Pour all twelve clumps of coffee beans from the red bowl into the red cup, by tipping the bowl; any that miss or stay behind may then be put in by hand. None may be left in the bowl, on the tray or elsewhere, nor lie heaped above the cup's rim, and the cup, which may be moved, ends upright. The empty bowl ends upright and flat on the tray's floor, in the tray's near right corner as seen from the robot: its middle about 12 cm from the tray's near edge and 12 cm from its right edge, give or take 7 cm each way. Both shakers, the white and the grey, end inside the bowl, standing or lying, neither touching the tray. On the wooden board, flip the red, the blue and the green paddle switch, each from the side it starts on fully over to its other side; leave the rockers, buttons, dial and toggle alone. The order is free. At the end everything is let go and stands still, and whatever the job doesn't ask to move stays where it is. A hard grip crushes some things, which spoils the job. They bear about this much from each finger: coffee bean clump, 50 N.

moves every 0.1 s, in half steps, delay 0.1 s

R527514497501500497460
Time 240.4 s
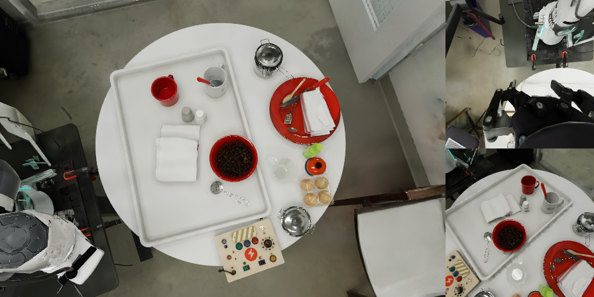C578 R412684234477596486474508596085e311589245

R552530492503498497460
R574544489503498497460
R564538488504498499460
R574538487504498499460
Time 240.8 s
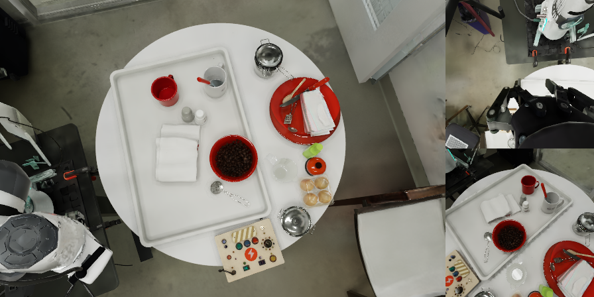C578 R417687234480597487474508596063e314588245

R582536486504498499460
R595538486505498496460
R577528490504498499464
R580532491506498498473
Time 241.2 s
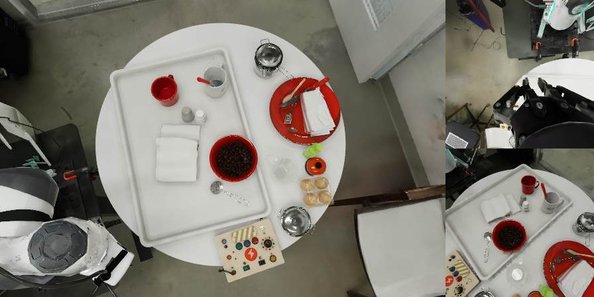C578 R427694232482598487474508596023e327585245

R584534492506498498482
R594540490507498495490
R577532490506498498500
R581534488506498498500
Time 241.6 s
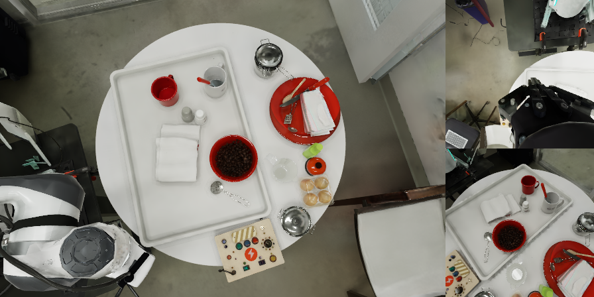C578 R437700231484598489473507596000e339584246

R585536489506498498500
R596540489507496495500
R579532489505498496500
R583536488
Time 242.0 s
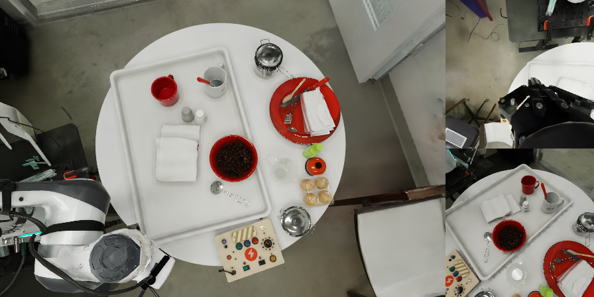C578 R447705229486599491473505596000e351584247

R587538488505498496500
R597542487505496496500
R579534489503496497500
R582536486503496497500
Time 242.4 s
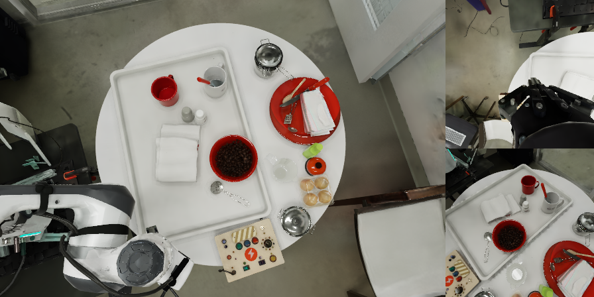C578 R457711228488599492472504596000e362586249

R586538486504498494500
R597542485504498494500
R579534485503498497500
R583538481503496497500
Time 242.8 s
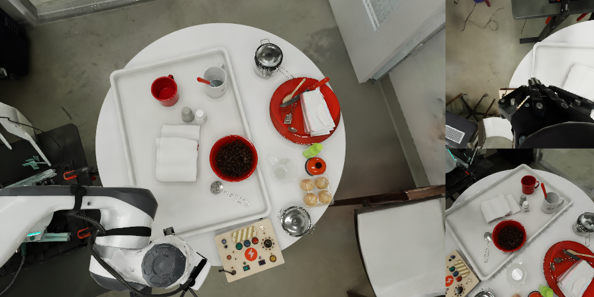C578 R467717227490599493472503596000e373590250

R589540481504496494500
R599544480506496494500
R581534484504498494500
R584538485504498494500
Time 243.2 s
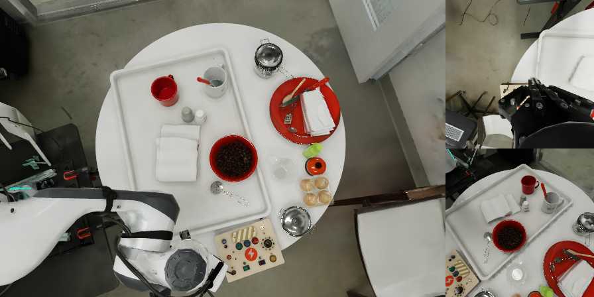C578 R477722225492600495471503596000e383595251

R589540488504498494500
R600544488506496494500
R583536488504496494500
R586540486504496494500
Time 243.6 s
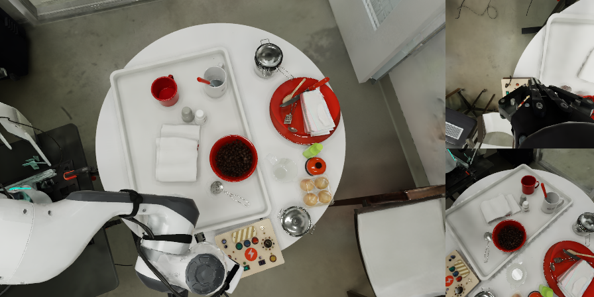C578 R487728224494600496470502595000e391601251

R591542487504498494500
R597542487506498494500
R585536489504498494500
R579534489504496494500
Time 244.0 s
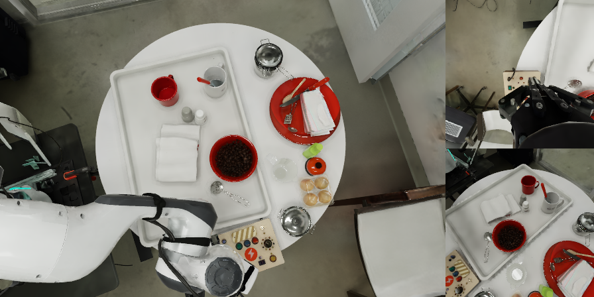C578 R497734222496600497470502595000e399608250

R569530491505496496500
R563524493505498496500
R557520493505498496500
R549516495506498498500
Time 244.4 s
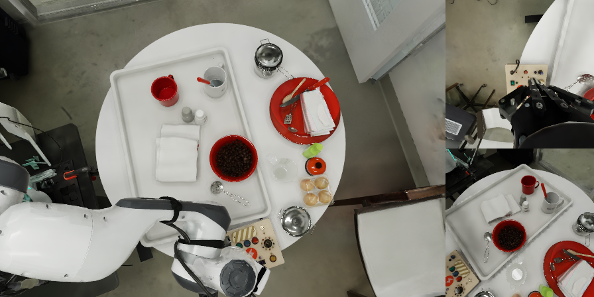C578 R505738221498600497469502595000e405615249

R542512498506498498500
R535508498506498498500
R532506499506498498500
R529506498506498500500
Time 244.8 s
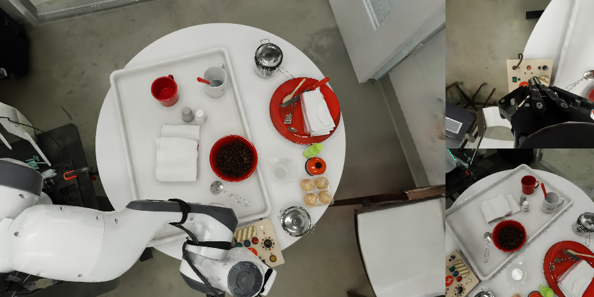C578 R509741220499600498469502595000e408619248

R529506498506498500500
R525504500
R519502500
R513498502
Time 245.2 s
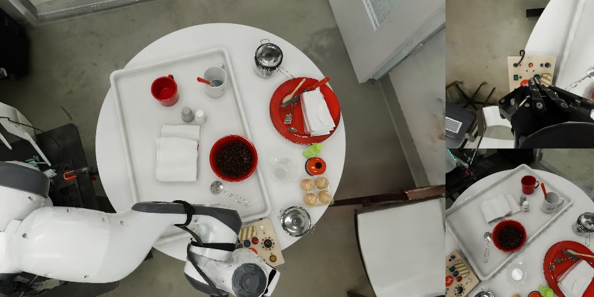C578 R512742220500600498469502595000e409621247

R511496502
R510496503
R510496503
R509496501
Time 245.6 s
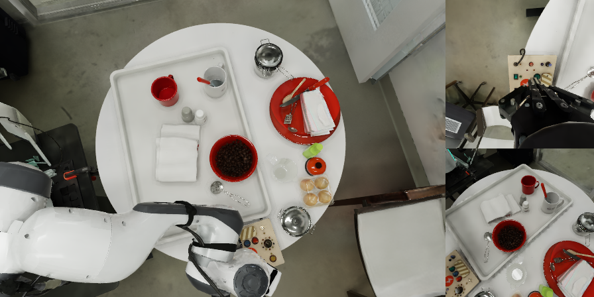C578 R512742220500600499469501595000e410622247

R506498500
hold
hold
hold
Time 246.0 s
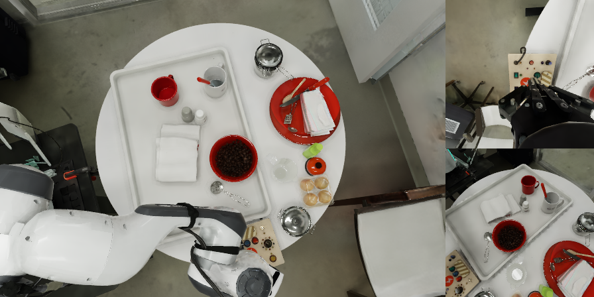C578 R513742220500600501468499595000e410623246

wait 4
R498526501
R498554501
R499558503
R501552504
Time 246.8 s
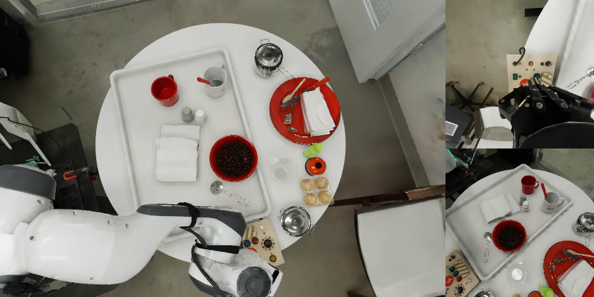C578 R513745220498600501468499595000e411624246

R504532511
R504512518
R504500522
R500498523
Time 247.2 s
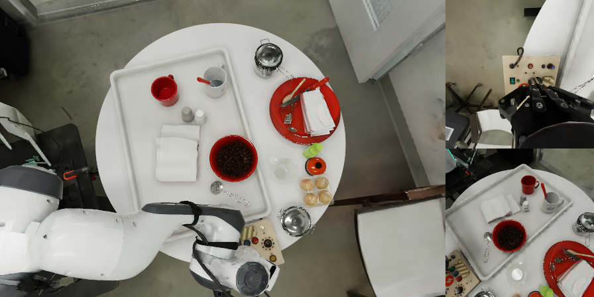C578 R512750222498600501468498595000e413627247

R496498525
R493498524
R497498510
R501498496
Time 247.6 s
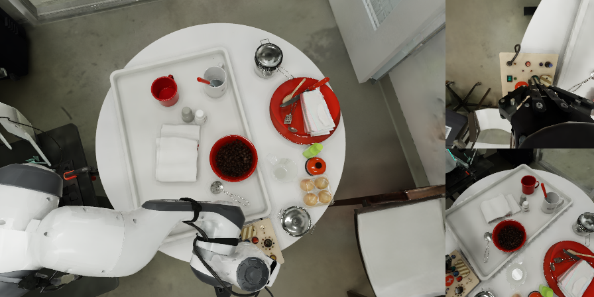C578 R513750224498600501467498594000e413627247

R513498483
R525498474
R538498480
R543502491
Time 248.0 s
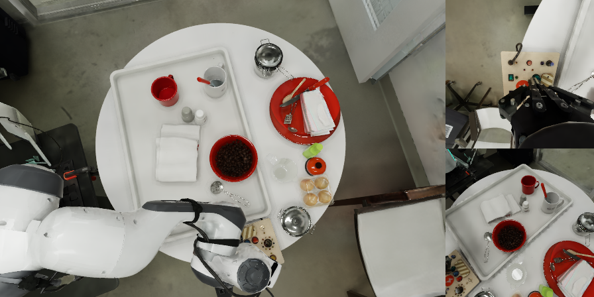C578 R514750223499600501467499594000e413627247

R535504509
R523506524
R512506528
R503504527
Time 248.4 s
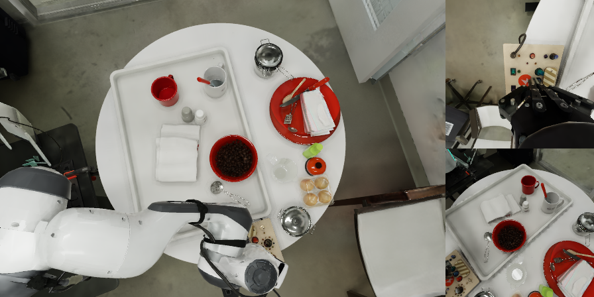C578 R518750224500600502467498594000e414630246

R498502524
R495502521
R499502509
R502502493
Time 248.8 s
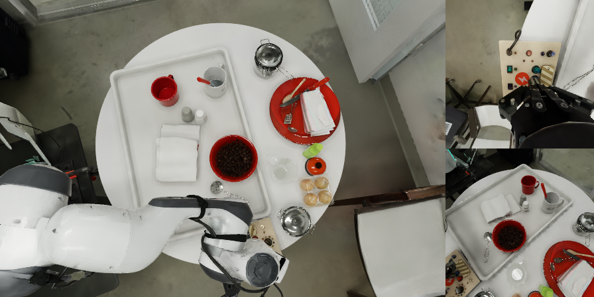C578 R519750227500600502467498594000e415631247

R514502480
R526502472
R539502478
R545504490
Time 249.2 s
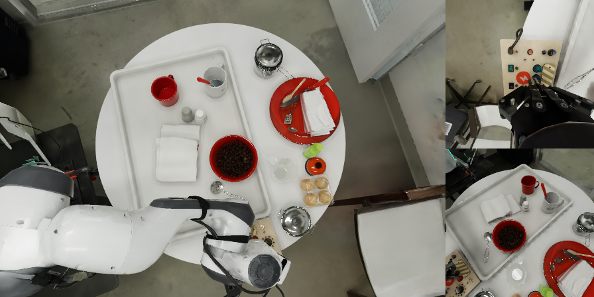C578 R520750226500600502467498594000e415632247

R537506508
R526506520
R513506525
R504504524
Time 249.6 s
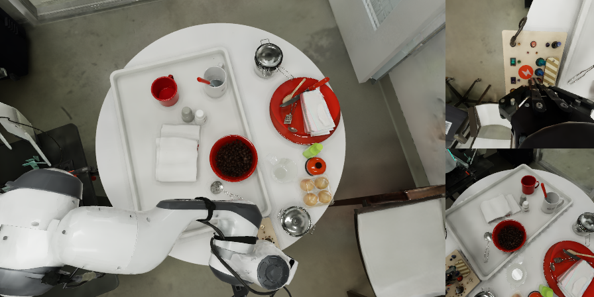C578 R525750226500600502467498594000e417636246

R499500522
R495502521
R495484510
R497466499
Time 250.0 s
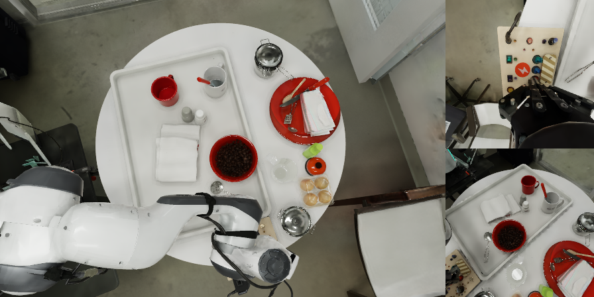C578 R525750229500600502467498594000e417637248

R497438497
R494414502494504502500
R492426501494504502500
R489446500494504502500
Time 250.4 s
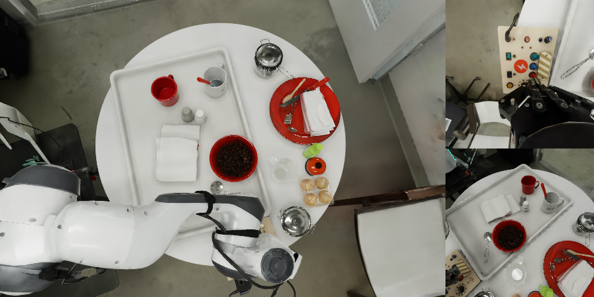C578 R527744231500600503467497594000e416635248

R486474496492502503500
R485490493492502503500
R485496493492502503500
R485496493492502503500
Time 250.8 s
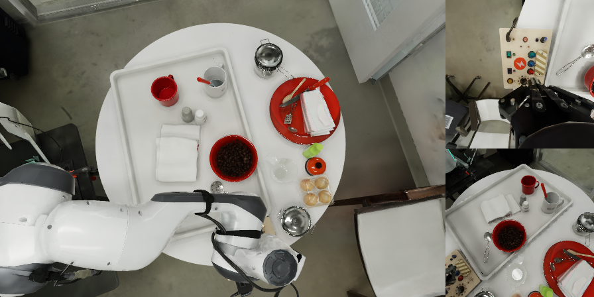C578 R527739231501600503467497594000e415632248

R485496495494502502500
R486494496
R490494497
R495494498
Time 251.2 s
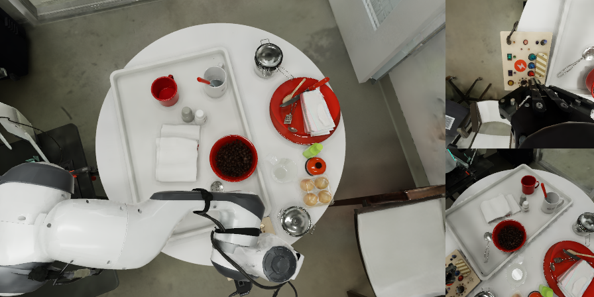C578 R525740231499600501467499595000e415632249

R499496498
hold
R504502499
R504504501
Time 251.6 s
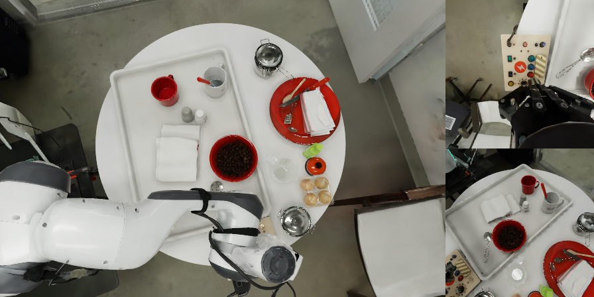C578 R524739230499600501468499595000e415630249

R504504501
R504502501
R504502501
hold
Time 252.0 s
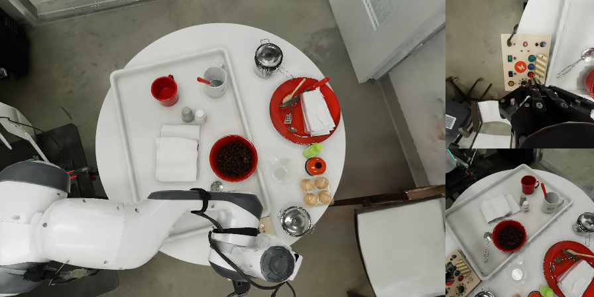C578 R525739230499600500468499595000e414630249

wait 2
R496502531510500503532
R490504561517500507532
R483504589527498510528
R482502576524500508520
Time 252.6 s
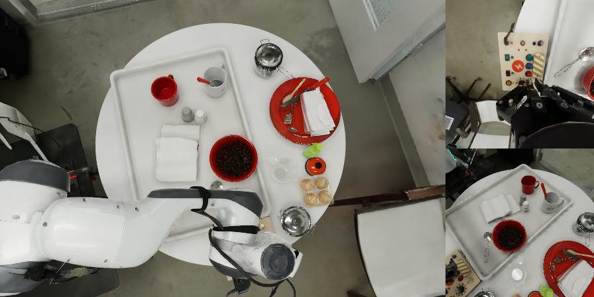C578 R524739234499600503467497594016e415630249

R481500579529500509511
R478498582531500510500
R474498594536498513500
R479494573531498510500
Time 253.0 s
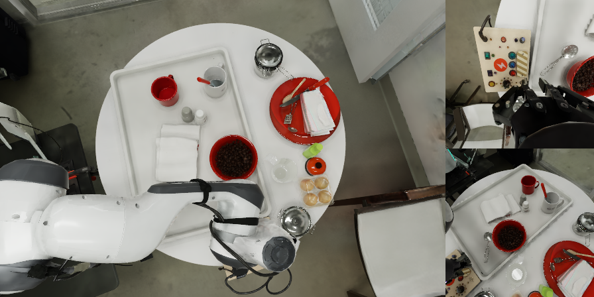C578 R522740246495599513468486594032e415630250

R480494575531496510500
R479494579533496510500
R480494588536496511500
R485496573531498508500
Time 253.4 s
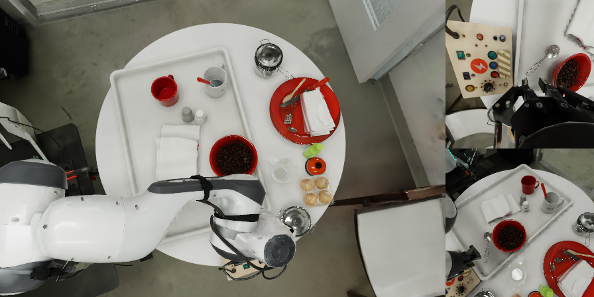C578 R518741257490596525468473591032e415630249

R489498565528498507500
R490500556525498506500
R491500552525498506500
R493500545524496507500
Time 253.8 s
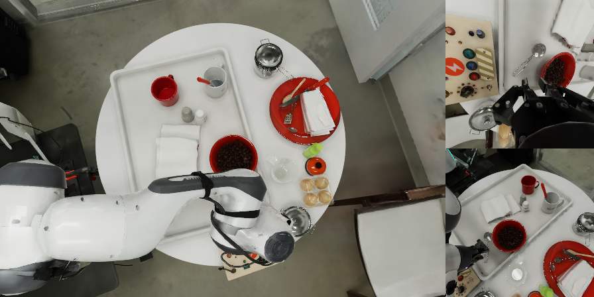C578 R516740267486593534469463588032e415631249

R495498540521496505500
R499498532518498504500
R502496529518498502500
R503496527518498502500
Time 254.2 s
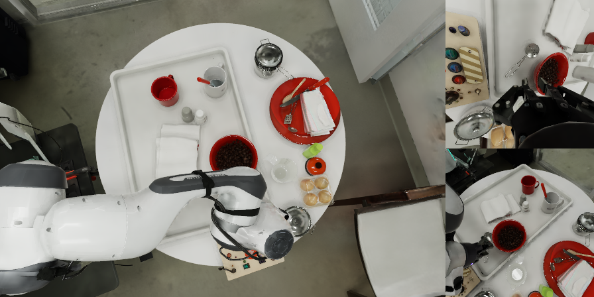C578 R514741272484591539470458585032e415631249

R503496527518498502500
R503496527518498502500
R505496521516498503500
R505494515513498502500
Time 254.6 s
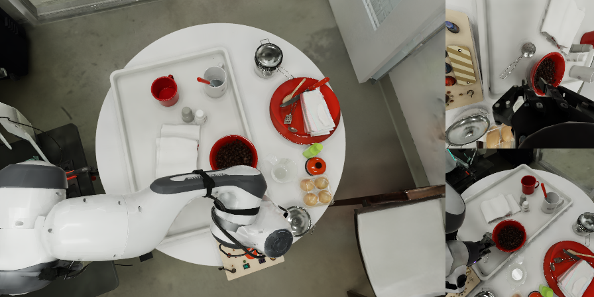C578 R514741275483589542470455584032e415632249

R508494510513498500500
R509494507511498500500
R509494507511498500500
R509494507511500500500
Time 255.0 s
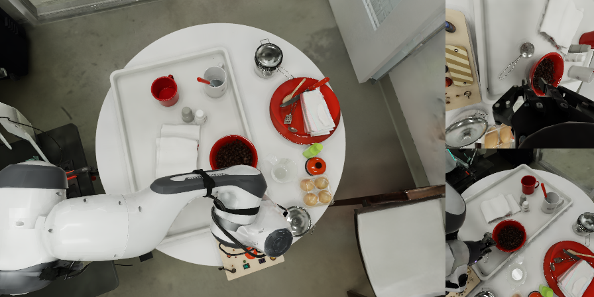C578 R513741276483589543470454583032e415632248

R510496505511500500500
R509498501506500500500
R507500502
R505500502
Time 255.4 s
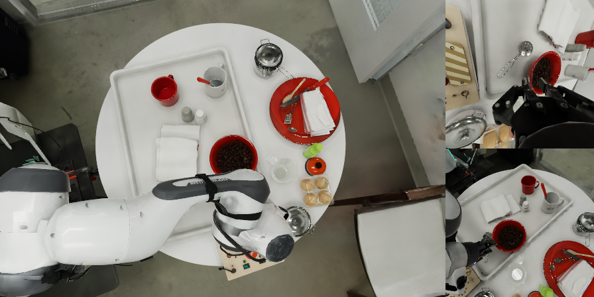C578 R514740276482587547470450581032e416633247

R501500504
hold
hold
hold
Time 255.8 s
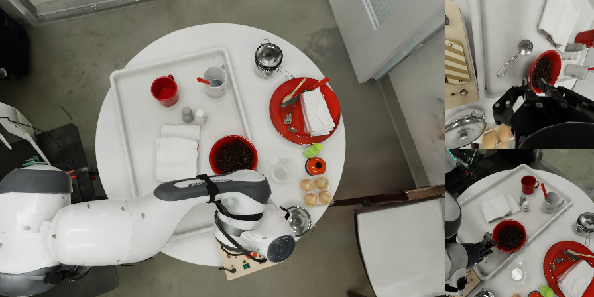C578 R515740277482586547470449581032e416635247

hold
R496518512
R495532521
R494542525
R497544527
R501540521
R502532516
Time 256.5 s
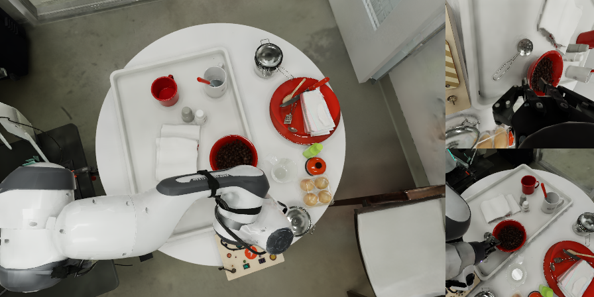C578 R513745280481586547469449580032e417636249

R505526513
R505518509
R505518509
R503518509
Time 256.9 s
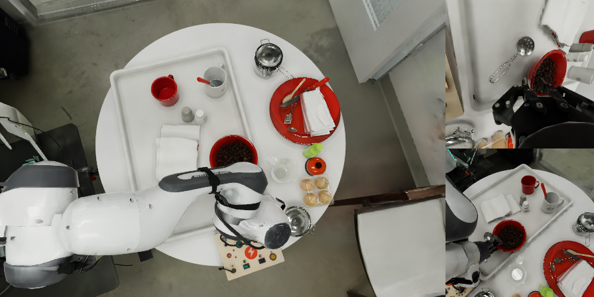C578 R513749282480586547469449580032e418638249

R503520509
R503518508
R502514506
R503510503
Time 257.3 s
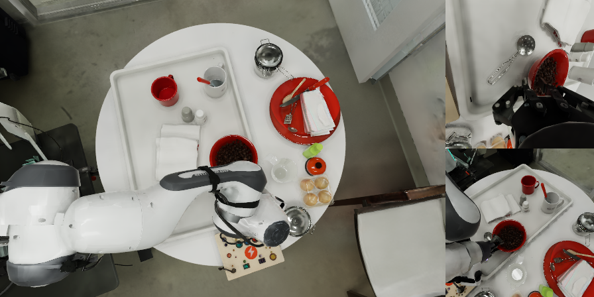C578 R513750283481586547469449580032e418639250

R504506501
R504506501
R504506501
R501504502
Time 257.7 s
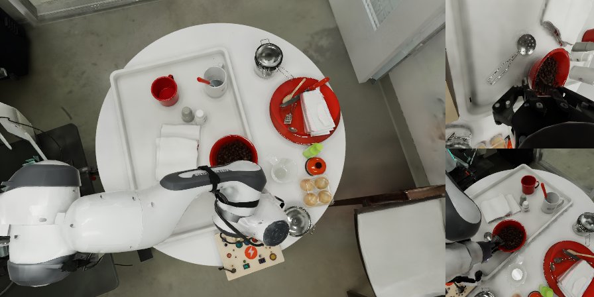C578 R513751283481586547469449581032e418639250

R499504503
R496502501
R496500499
R496498499
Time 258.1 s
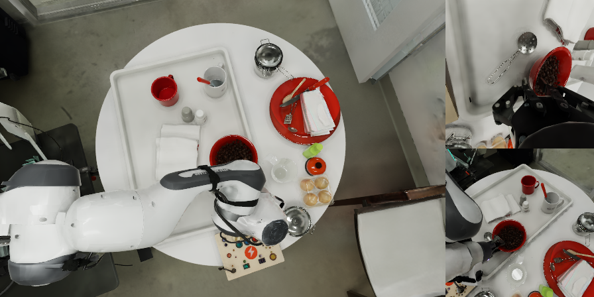C578 R514752284482587547469450581032e418639250

R497496499
R497496499
R497494499
R497494499500500500468
R497494499500500500468
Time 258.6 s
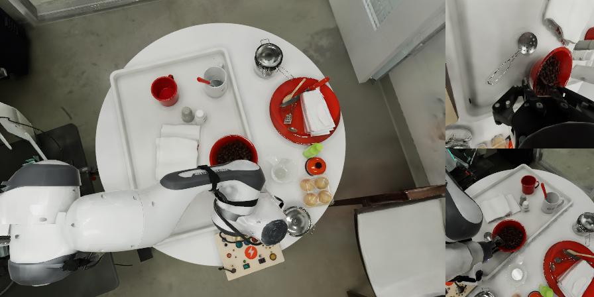C578 R513752284482587547470450581030e418639250

R497494499500500500472
R497496499500500500481
R497498499500500500490
R497498499500500500493
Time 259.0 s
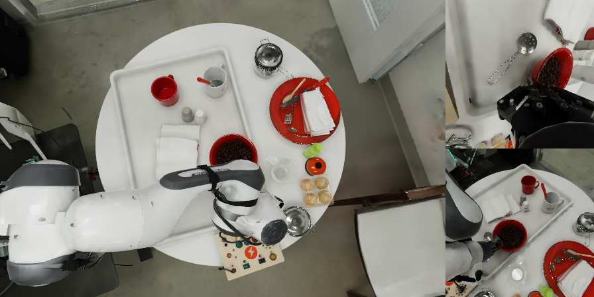C578 R513752284483587547470450581007e418639250

R500496500500500500493
R500496500500500500493
R502496499
R502496499
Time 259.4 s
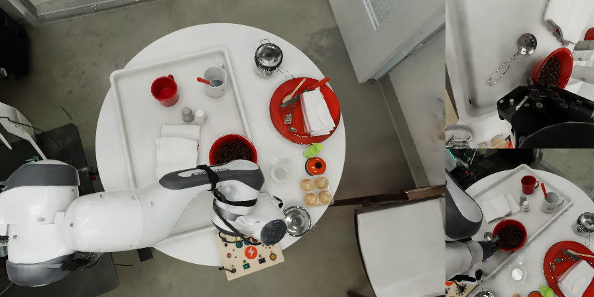C578 R513752283483587547470450581007e418638250

hold
hold
R500480500
R500460500
